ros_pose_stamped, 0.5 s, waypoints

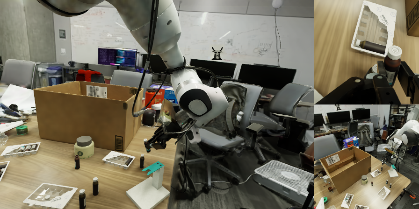R 588 -182 115, 5 71 -70, 97 12 19, 17. Camera 27 -302 449, 95 17 -27, 20 -97 9
pose: {position: {x: 0.5883, y: -0.1816, z: 0.1151}, orientation: {x: -0.584, y: -0.714, z: -0.316, w: 0.223}}
gripper: {position: 0.0172}

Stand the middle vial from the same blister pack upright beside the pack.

pose: {position: {x: 0.5938, y: -0.2015, z: 0.0639}, orientation: {x: -0.659, y: -0.554, z: -0.395, w: 0.322}}
gripper: {position: 0.0003}
